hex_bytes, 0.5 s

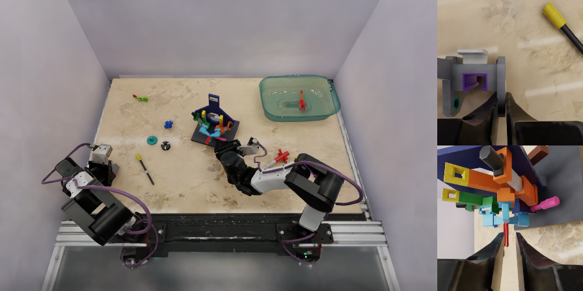R 7 841 479, -12 24 96, 50 86 -15, 17. L -424 919 374, 14 72 68, 98 -2 -17, 8. Camera 954, 0 87 48, 100 0 0

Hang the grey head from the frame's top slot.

800800800800800800CE68017FF8038027F9801FFF
